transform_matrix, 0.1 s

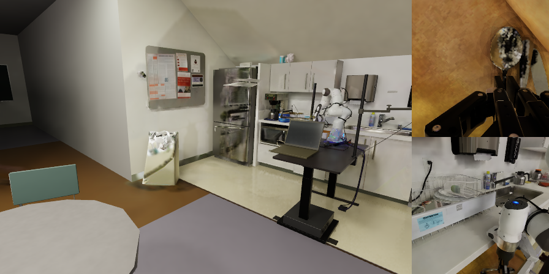R 325 363 -140, 0 0 -100, -70 72 0, 11. Camera -3007 -694 587, 71 67 -23, 69 -73 0
matrix: -0.715 -0.699 -0.002 0.325 -0.699 0.715 -0.001 0.363 0.002 0.000 -1.000 -0.140; gripper: 0.011

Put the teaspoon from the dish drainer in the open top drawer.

matrix: -0.716 -0.698 0.002 0.326 -0.698 0.716 -0.003 0.363 0.001 -0.004 -1.000 -0.142; gripper: 0.000
